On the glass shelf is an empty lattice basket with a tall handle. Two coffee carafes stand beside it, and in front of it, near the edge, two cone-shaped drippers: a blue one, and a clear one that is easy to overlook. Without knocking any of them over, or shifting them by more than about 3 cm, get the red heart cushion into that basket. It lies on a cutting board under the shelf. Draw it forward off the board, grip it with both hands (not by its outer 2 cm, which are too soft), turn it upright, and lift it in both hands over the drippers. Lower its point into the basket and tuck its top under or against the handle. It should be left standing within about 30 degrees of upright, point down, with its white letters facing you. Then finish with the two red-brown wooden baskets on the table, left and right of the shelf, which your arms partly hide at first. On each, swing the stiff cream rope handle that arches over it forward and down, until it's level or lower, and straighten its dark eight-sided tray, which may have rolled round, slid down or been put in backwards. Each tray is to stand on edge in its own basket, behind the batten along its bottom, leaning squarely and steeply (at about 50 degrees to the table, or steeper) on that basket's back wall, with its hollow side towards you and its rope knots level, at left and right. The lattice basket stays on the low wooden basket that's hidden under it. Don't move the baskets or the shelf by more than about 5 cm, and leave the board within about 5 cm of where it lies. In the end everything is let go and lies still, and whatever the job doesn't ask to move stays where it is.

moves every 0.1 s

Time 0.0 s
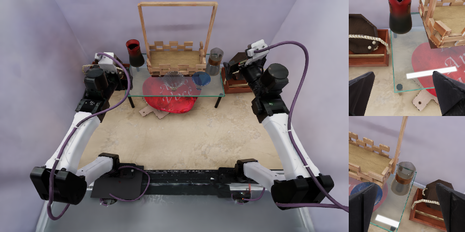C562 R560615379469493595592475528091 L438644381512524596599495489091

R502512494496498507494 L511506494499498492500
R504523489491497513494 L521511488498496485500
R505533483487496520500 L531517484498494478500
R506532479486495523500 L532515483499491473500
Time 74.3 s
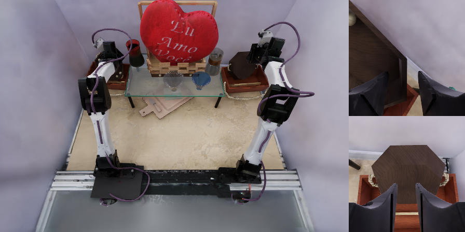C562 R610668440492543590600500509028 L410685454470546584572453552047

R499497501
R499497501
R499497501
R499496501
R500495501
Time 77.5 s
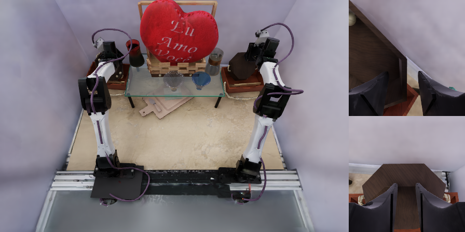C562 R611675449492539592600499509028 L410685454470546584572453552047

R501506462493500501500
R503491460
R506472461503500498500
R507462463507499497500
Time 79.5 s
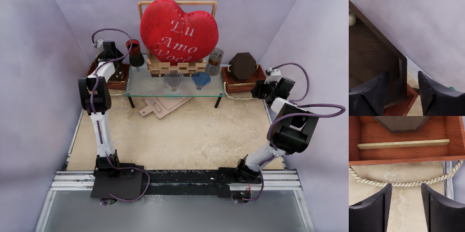C562 R616683395495546588600501506046 L410685454470546584572453552047

R492418518493498498500
R489444511492498499500
R488480498490499501500
R491513488488500503500
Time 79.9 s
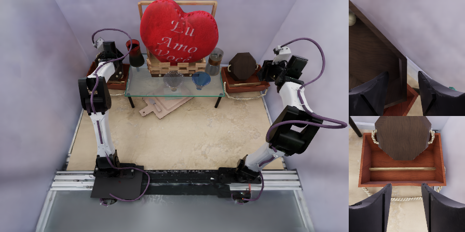C562 R615661402494543590600496508046 L410685454470546584572453552047

R494521487489500503500
R495513492493500502500
R496509495495499501500
R496507496496499501500
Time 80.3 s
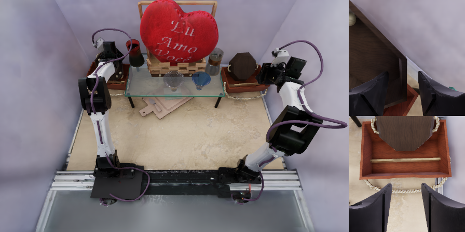C562 R614665399494550586600500508046 L410685454470546584572453552047

R497504498
R498501500
R498499502
R499498503
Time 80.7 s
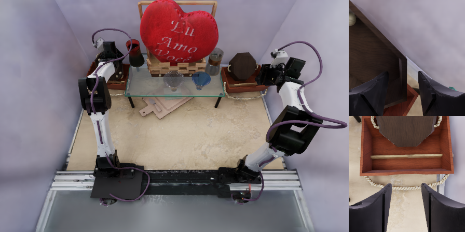C562 R614667398493552585600500508046 L410685454470546584572453552047

R500498503
R501498503
R502498502
R502497502
R501498502
R501498502
R502498502
R501509511499500499482
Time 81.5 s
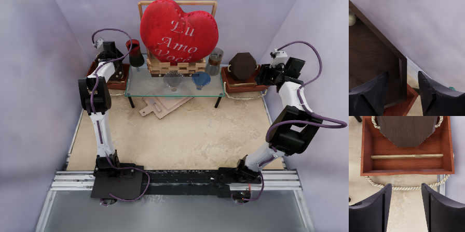C562 R614667398493552585600500508044 L410685454470546584572453552047

R501521521497500499482
R500527524496500499487
R499534526495500499500
R499533525496500499500
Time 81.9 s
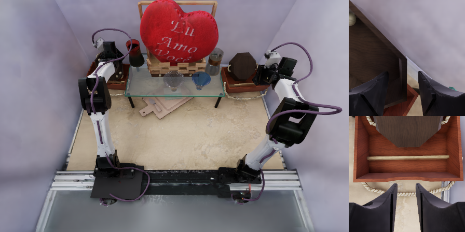C562 R613677405492558581600501509028 L410685454470546584572453552047

R501524525498500498500
R501525527498500498500
R501526528497500498500
R501524526497500498500
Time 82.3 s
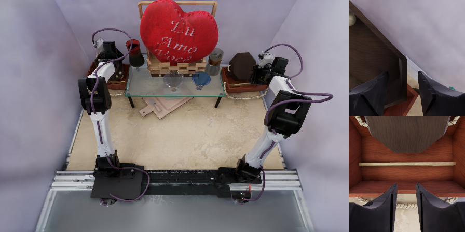C562 R613686413491561579599501510028 L410685454470546584572453552047

R501529525497500498500
R500532524496500498500
R500525519498501498500
R500525518
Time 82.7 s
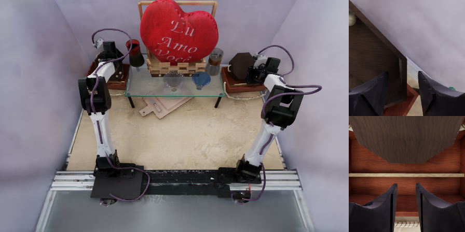C562 R613697420491565576599501511028 L410685454470546584572453552047

R499525515499501498500
R500525517
R500527518
R499522517502501499500
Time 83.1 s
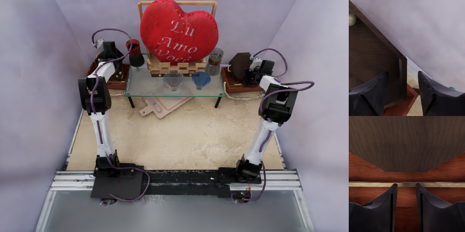C562 R612706424492566575599500511028 L410685454470546584572453552047

R499515517503501500500
R500500500500500500500
R500500500
R499498491
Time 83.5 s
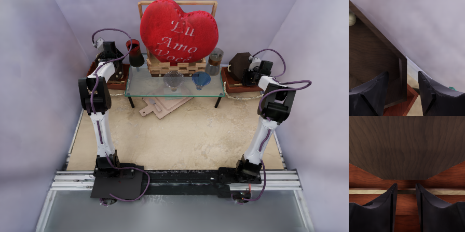C562 R613707427492565576599500511028 L410685454470546584572453552047

R499498491
R498500494499500501500
R498504500500501501500
R498505504
R498505504
R498505503
R498503501
R498500501
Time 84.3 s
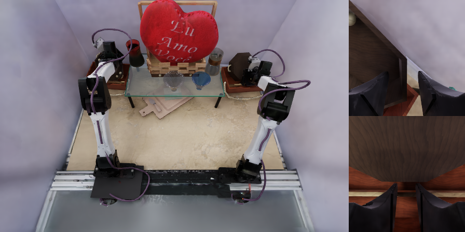C562 R613708427492565576599500511028 L410685454470546584572453552047

R498500501
R498500501
R498500501
hold
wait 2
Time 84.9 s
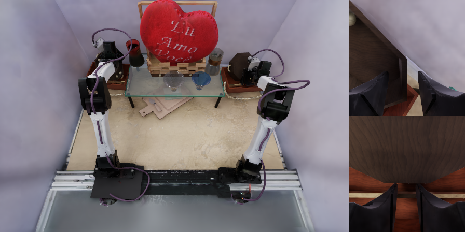C562 R612708428491564576599500511028 L410685454470546584572453552047

hold
hold
R500504502
R500507504
R500508507501500500500
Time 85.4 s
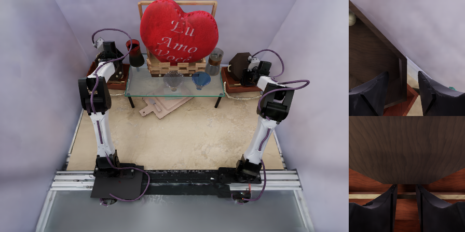C562 R612709428492564576599501511028 L410685454470546584572453552047

R499506510
R498504511502500500500
R498504513503500500500
R497503514504499500500
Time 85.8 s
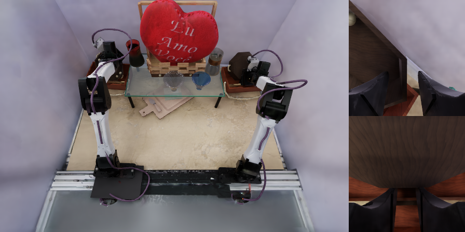C562 R613710430492564577600501509028 L410685454470546584572453552047

R497503515505499500500
R496501514504499500500
R496500515505499500500
R495501515505499500500
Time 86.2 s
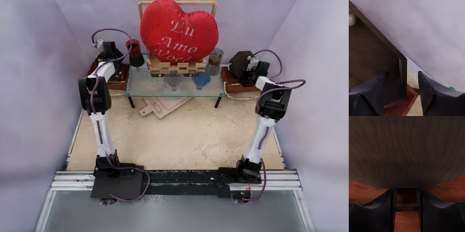C562 R613711432493562578600500509028 L410685454470546584572453552047

R495501515505499500500
R495501513505499500500
R495501511504499500500
R495501508503498500500
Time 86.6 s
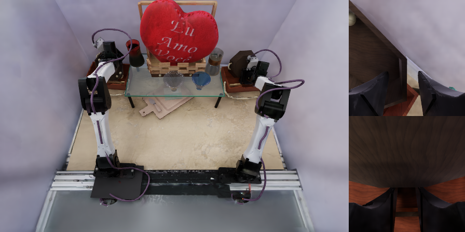C562 R613711434493560579600500509028 L410685454470546584572453552047

R495501507503498500500
R495501507
R495502507
R495502506
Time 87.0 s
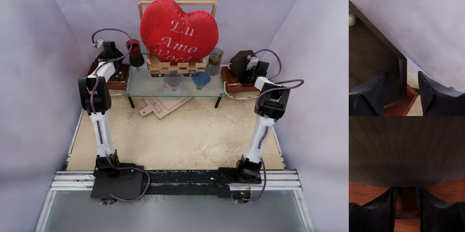C562 R613711435493559580600500509028 L410685454470546584572453552047

R495502503
R495502501
R496502500
R495502500
R496502500
R496502500
R496502500
R496502500
R496502500
R496502500
R496502500
R496498495
R497495491
R497492487501499501500
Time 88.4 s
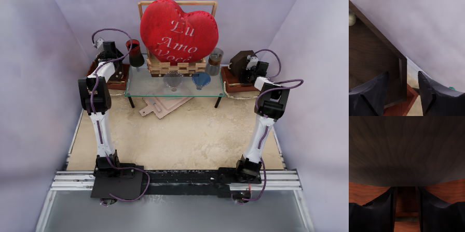C562 R613711436493558581600499509028 L410685454470546584572453552047

R497489482
R498490482
R498490483
R500490484497500501500
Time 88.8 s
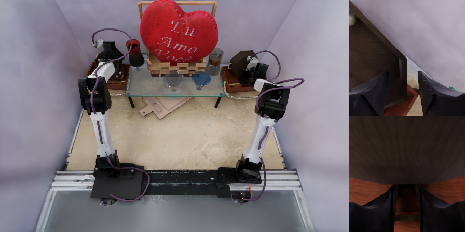C562 R612711436492555583599499510028 L410685454470546584572453552047

R500490484496500501500
R500490484496500501500
R500490485496500501500
R501490486496500501500
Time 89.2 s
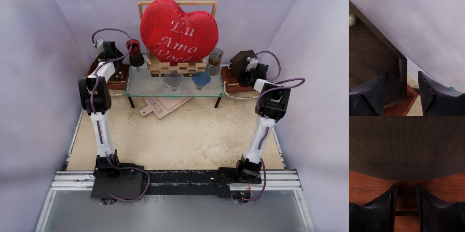C562 R611711433491556582599500511028 L410685454470546584572453552047

R503490491
R505491496
R506492499
R507495501
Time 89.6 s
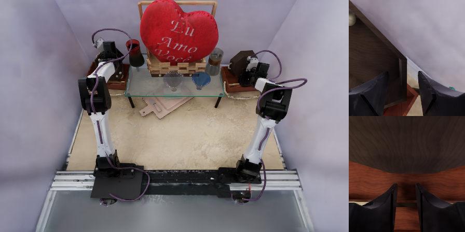C562 R610709432490558581599501511028 L410685454470546584572453552047

R506498501
R504499502
R504499502
R504499502
R504499502
R503499502
R503499502
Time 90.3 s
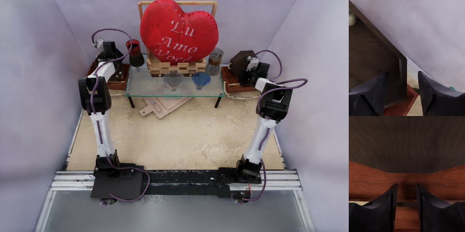C562 R611709431490558581599501511028 L410685454470546584572453552047

R502499502
R501499502
R501499502
R501499502
R501499502
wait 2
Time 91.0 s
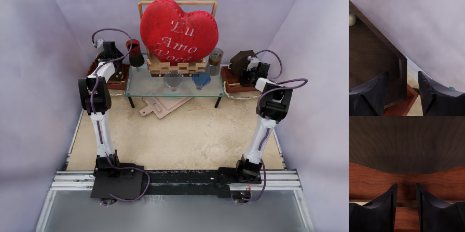C562 R611708432490558581599501511028 L410685454470546584572453552047

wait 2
R501484496
R503468491
R503448492502501500500
R502430493503501500500
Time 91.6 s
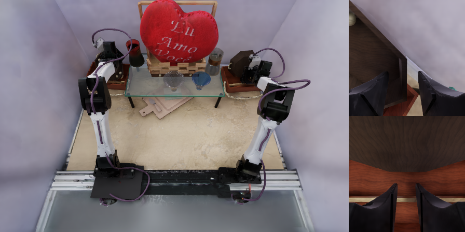C562 R612702431491557582599500510028 L410685454470546584572453552047

R500422499505500501500
R498423502505500501500
R495436505503499503500
R493451506500499504500
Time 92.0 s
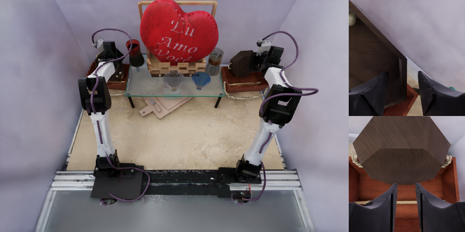C562 R614676435493548588599496510028 L410685454470546584572453552047

R491466511498499505500
R490477516497499505500
R490502511494499506500
R490528504490499507500
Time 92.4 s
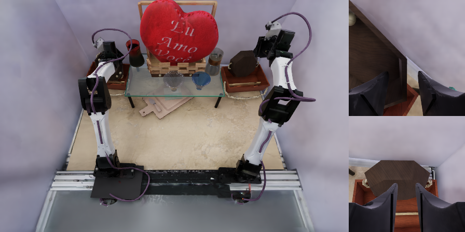C562 R615656440495539592599493509028 L410685454470546584572453552047

R488545497487499507500
R488542497488499507500
R488535498491499506500
R488532499492499505500
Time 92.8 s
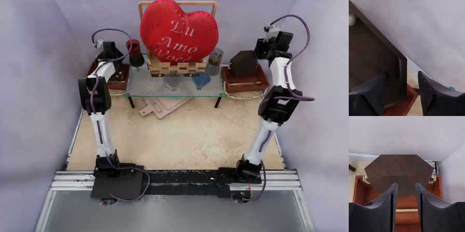C562 R615660439494543590600496509028 L410685454470546584572453552047

R489530499493499504500
R491524499494499503500
R495515498496499502500
R499504499
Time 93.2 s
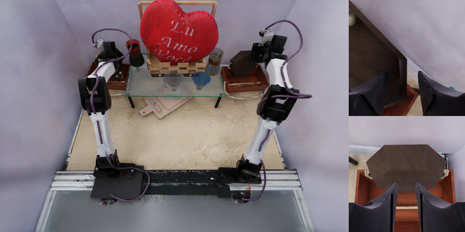C562 R612669439491549587600500510028 L410685454470546584572453552047

R501496500
R502494500
R502494500
R502494500
R502495500
R502495500
R502495500
R502495500
R502495500
R500495507503500500500
R499494514504500500500
R498494520505500500500
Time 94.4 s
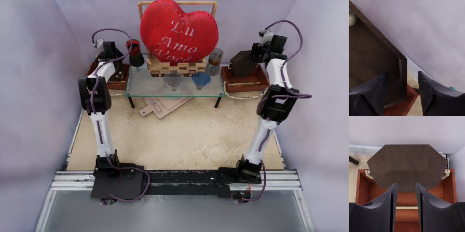C562 R611668440491548587599500510028 L410685454470546584572453552047

R499494525506500500500
R498500525505500500500
R496504523504500501500
R494504521504500501500
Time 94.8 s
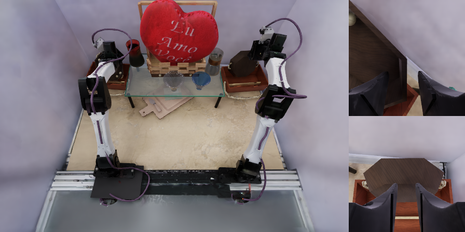C562 R613668445491545589600500510028 L410685454470546584572453552047

R493503520504500500500
R494500516503500500500
R495497513503500500500
R496502508
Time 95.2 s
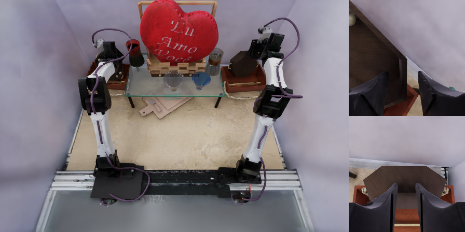C562 R612668448491543590599500510028 L410685454470546584572453552047

R497509504500500500500
R497513500498500500500
R497515497
R497515493496500499500
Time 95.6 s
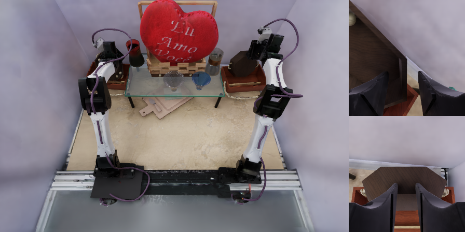C562 R612669449491542590599500510028 L410685454470546584572453552047

R497518488494500500500
R498518481493501500500
R499518475492501500500
R500518466492501500500
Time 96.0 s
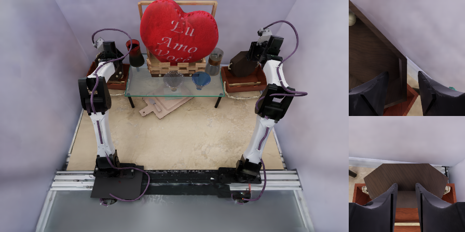C562 R611669445491541591599499510028 L410685454470546584572453552047

R503518462493501500500
R503519458494500500500
R504519457494500500500
R504521459495499501500
